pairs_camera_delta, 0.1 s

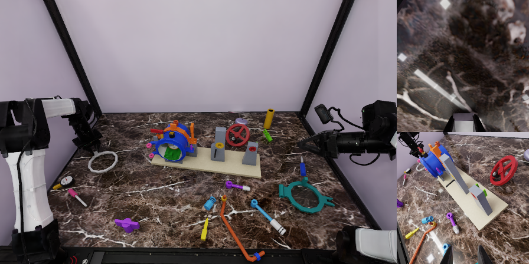R 320 36 592, -74 7 67, 66 -14 74, 24. L -465 90 871, 2 76 65, 68 -48 55, 19. Camera 634, -2 -76 -65

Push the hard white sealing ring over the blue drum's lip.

R: position x=+0 y=+0 z=+0 rotation rx=+0.0 ry=-0.1 rz=+0.0 grip=+1 | L: position x=+0 y=-17 z=-17 rotation rx=-0.4 ry=+0.1 rz=+0.1 grip=-19
